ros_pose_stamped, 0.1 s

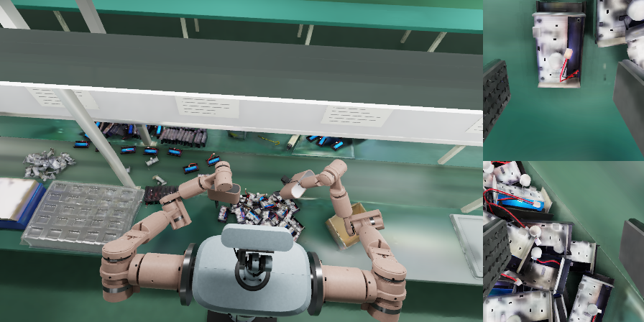R 454 -140 170, 29 39 -87, 79 -61 -1, 65. L 372 131 100, -9 1 -100, -14 -99 0, 61. Camera -125 34 1286, 54 2 -84, 7 -100 2
right_pose: {position: {x: 0.4545, y: -0.1401, z: 0.1695}, orientation: {x: -0.870, y: -0.425, z: -0.222, w: 0.116}}
right_gripper: {position: 0.0648}
left_pose: {position: {x: 0.3720, y: 0.1306, z: 0.1004}, orientation: {x: -0.996, y: 0.072, z: 0.044, w: 0.002}}
left_gripper: {position: 0.0611}

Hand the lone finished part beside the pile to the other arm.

right_pose: {position: {x: 0.4554, y: -0.1423, z: 0.1694}, orientation: {x: -0.870, y: -0.424, z: -0.223, w: 0.117}}
right_gripper: {position: 0.0641}
left_pose: {position: {x: 0.3727, y: 0.1309, z: 0.0996}, orientation: {x: -0.996, y: 0.074, z: 0.039, w: 0.004}}
left_gripper: {position: 0.0621}
